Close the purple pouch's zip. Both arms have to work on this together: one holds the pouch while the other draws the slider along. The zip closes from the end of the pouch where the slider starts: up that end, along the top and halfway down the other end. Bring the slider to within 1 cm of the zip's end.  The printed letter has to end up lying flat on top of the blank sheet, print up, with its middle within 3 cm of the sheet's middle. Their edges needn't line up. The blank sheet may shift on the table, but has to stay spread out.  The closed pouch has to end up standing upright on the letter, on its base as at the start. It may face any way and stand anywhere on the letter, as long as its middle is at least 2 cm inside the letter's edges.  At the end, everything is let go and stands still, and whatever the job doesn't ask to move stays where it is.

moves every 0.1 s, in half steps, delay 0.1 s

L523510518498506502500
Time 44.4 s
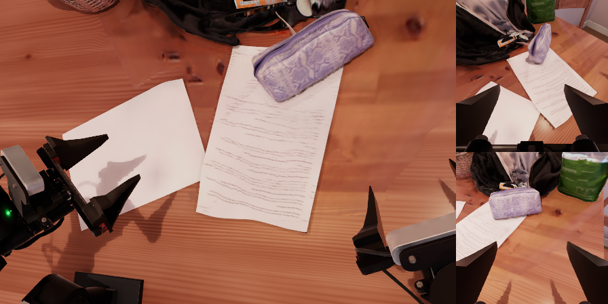C564 R493640266471546584405493470088 L397636278562552559429504571088

L545520535498510504500
L556520546500512506500
L556510552502512506500
L558510554502512506500
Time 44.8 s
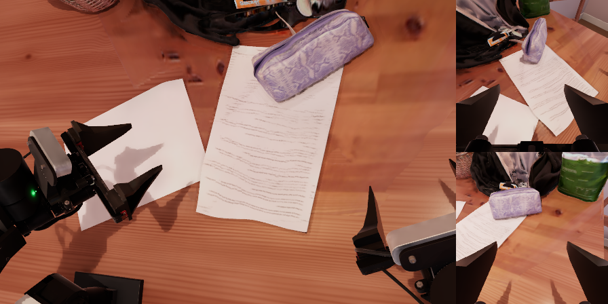C564 R493640266471546584405493470088 L405641283564556553434504575088

L558514550502512504500
L558516550502512504500
L558514550502512506500
L558514550502514506500
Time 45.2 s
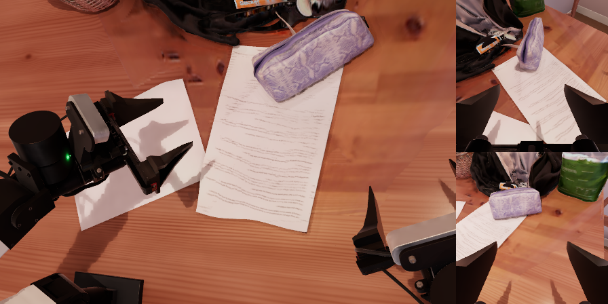C564 R493640266471546584405493470088 L415645292566559547440503580088

L558516550502514506500
L560520548500514506500
L560520546500514504500
L560520546498514504500
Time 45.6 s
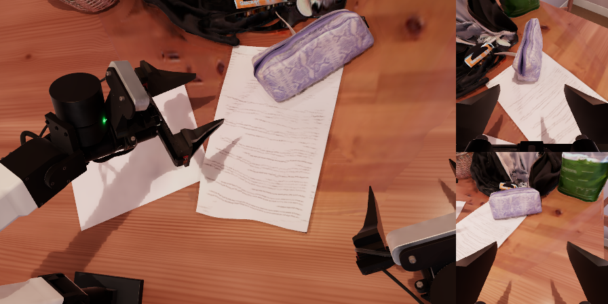C564 R493640266471546584405493470088 L426649301566563541447501585088

L560520546498516504500
L555522540498514506500
L536518523498510504500
L529514518498508504500
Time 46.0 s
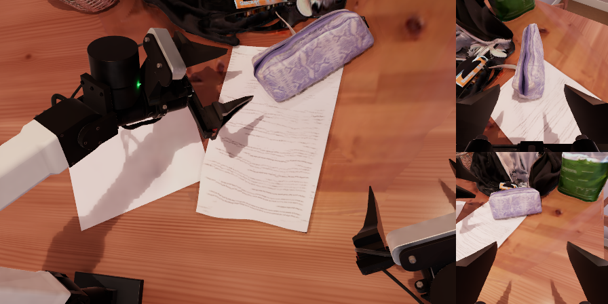C564 R493640266471546584405493470088 L436653310568565535453500589088

L528514520498508504500
L528516520498508504500
L523514514496508502500
L519510513496506502500
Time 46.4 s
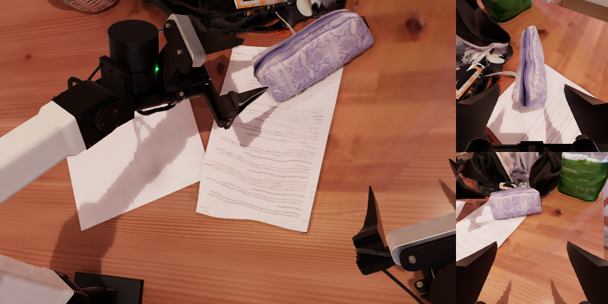C564 R493640266471546584405493470088 L441655313567566532457500590088

L517510509498506502500
L515512507
L513510507
L513510509496504502500
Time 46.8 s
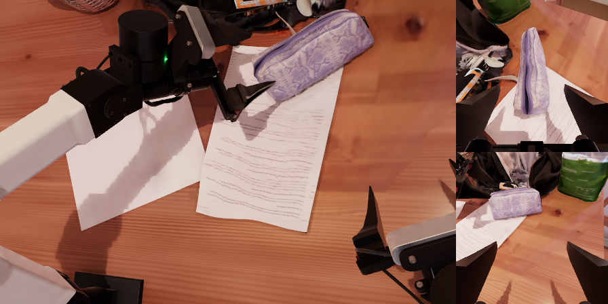C564 R493640266471546584405493470088 L443656316568567531459500591088

L513510509
L508510503
L504506500
L504504500
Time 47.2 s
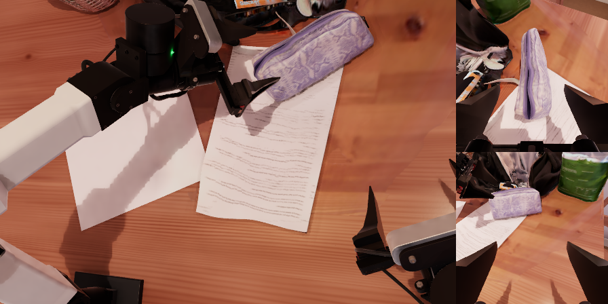C564 R493640266471546584405493470088 L445657317567568529460500592088

L504504500
L504506498
L502506498
L502504500
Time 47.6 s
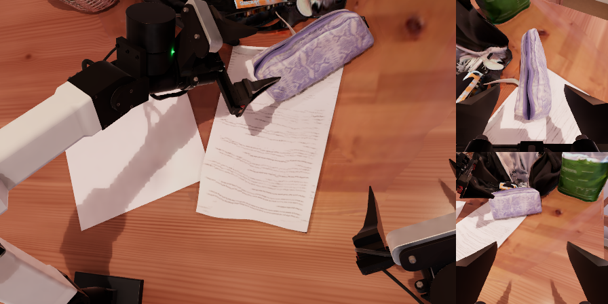C564 R493640266471546584405493470088 L445657317567568529460500592088

hold
hold
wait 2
L512518503
L523536508
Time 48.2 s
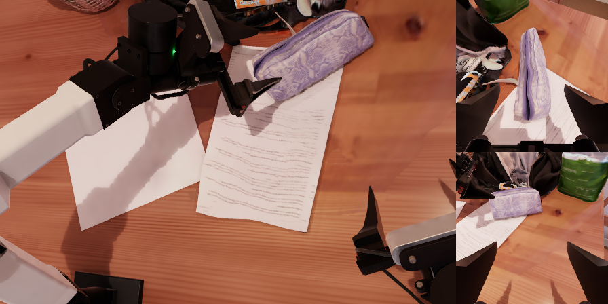C564 R493640266471546584405493470088 L446658317567568528461501592088

L529542512
L525532514
L519524515
L509514511
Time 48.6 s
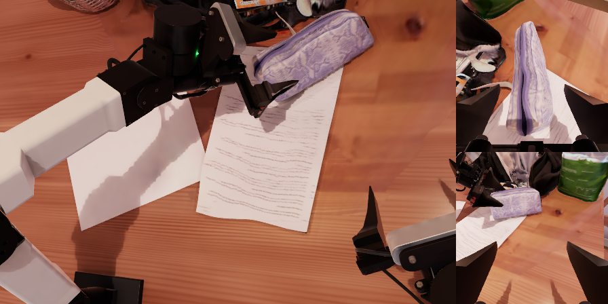C564 R493640266471546584405493470088 L450665318568569527462501593088

L507512510
L509510509
L509514509
L509514507
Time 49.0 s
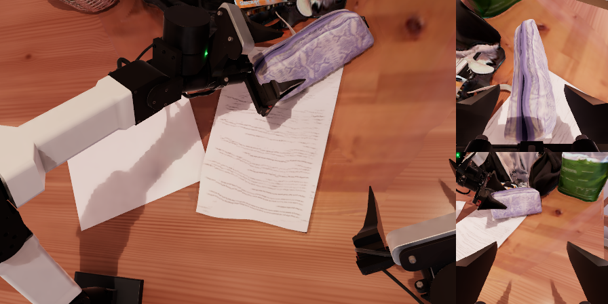C564 R493640266471546584405493470088 L452668319568568527462501593088

L509512509
L509512509
L507510508
L502506506
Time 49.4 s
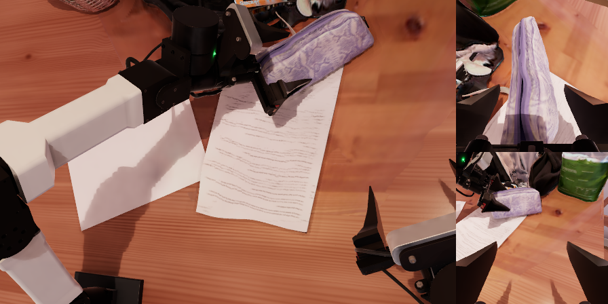C564 R493640266471546584405493470088 L454670320568568527462501593088

L500500506
L500500506502498500460
L500500504502498500460
L498502502502498500460
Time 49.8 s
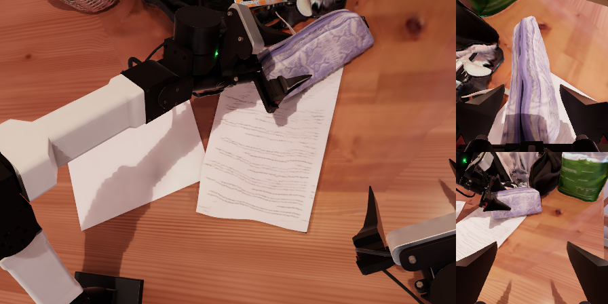C564 R493640266471546584405493470088 L454671320568568528462500592066

L498500502500500500460
L500500500500500500460
L500500498500500500460
L500500498500500500460
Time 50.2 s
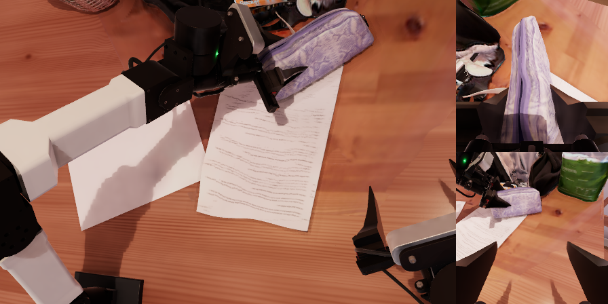C564 R493640266471546584405493470088 L454671320567568528461500592047

L500500500500500500460
hold
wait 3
L498470496
L498440494
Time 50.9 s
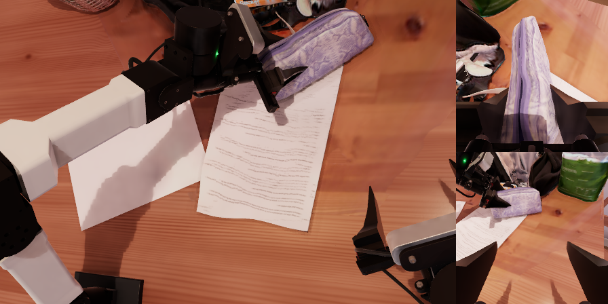C564 R493640266471546584405493470088 L454671320567568528461500592047

L498434494
L490438479499508510490
L479450457496514524490
L483466463497512520490
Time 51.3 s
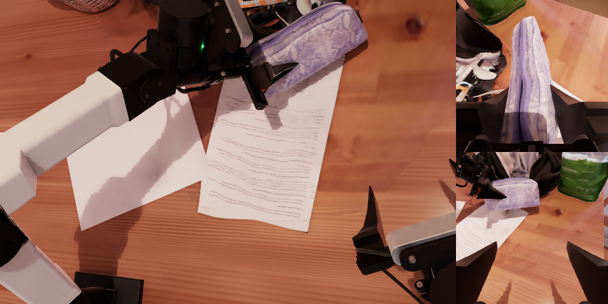C564 R493640266471546584405493470088 L453660317565571526463500593047

L479470459498514522490
L472468450496516526490
L477468462497514520490
L477466458498514522490
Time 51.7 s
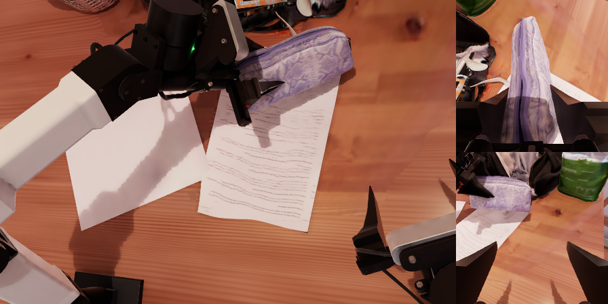C564 R493640266471546584405493470088 L449654309556581519471497596047

L472466448496516526490
L479470457497514520490
R475514510506490502460 L477468458498514522490
R449526520510478503460 L472466448496516526490
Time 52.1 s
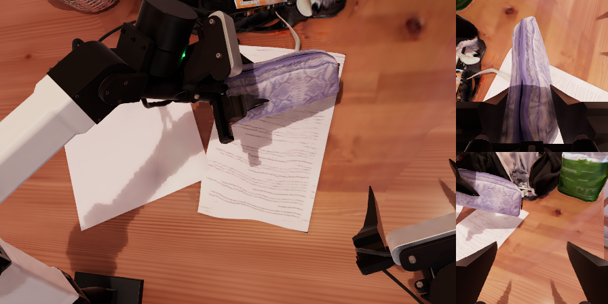C564 R492641267470546584405493469082 L445649301546588513480496598047

R455518517510482503460 L473470458496514522490
R451510520514480503464 L473468454496514522490
R444518524516478503476 L470464448496516526490
R455514519514482503490 L473472458496514522490
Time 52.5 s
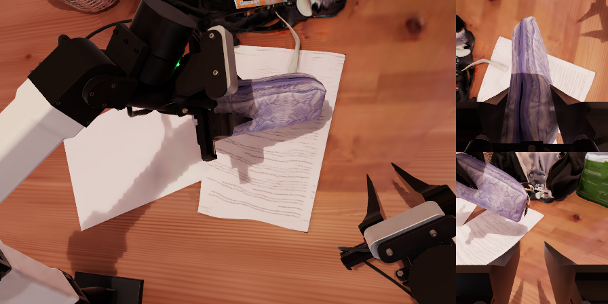C564 R483647269458541581410494457025 L441643294533594508489496599047

R455506519516482505500 L475472456495514520490
R453508519516480505500 L475472456496514522490
R453512518514480503500 L473472458496512522490
R471496512512488503500 L482484469495508514490
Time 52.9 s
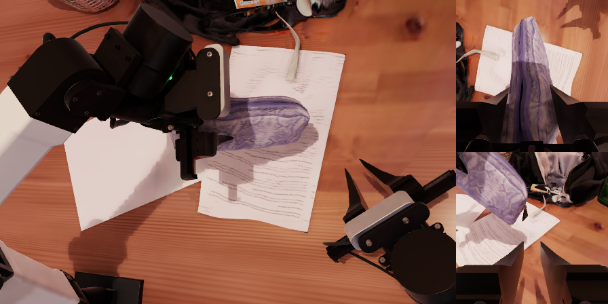C564 R475652272448536578416495446020 L437637287521598504498496600047

R477496512510490503500 L482486475495506512490
R477504510508490503500 L484484479497508512490
R475508508508490501500 L484484477497508512490
R479500508508492503500 L486488477497506510490
